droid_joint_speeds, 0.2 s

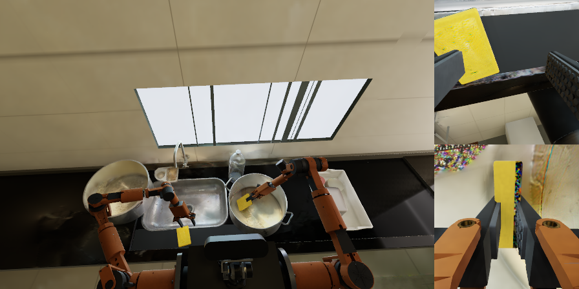R joints 7 95 -85 -67 54 -47 133, 460 -167 85, -10 65 -76, 11 -75 -66, 11. L joints 0 55 17 -110 -108 66 -64, 314 218 96, -32 -25 -91, 0 -97 26, 71. Camera -63 39 1269, 65 -1 -76, -4 -100 -2

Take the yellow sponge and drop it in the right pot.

[0.02, 0.03, -0.03, 0.02, -0.01, 0.00, 0.05, 0.88, 0.16, -0.34, 0.21, -0.21, 0.15, -0.08, -0.53, 0.00]
